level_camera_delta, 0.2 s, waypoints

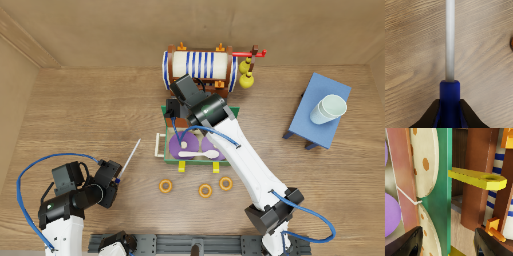R 2 621 287, 2 86 50, 2 -50 86, 43. L -292 732 50, 14 95 29, 92 -2 -39, 15. Camera 869, -3 94 33, 100 3 0

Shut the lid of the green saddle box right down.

R500500500500500500501 L498495503502499501485
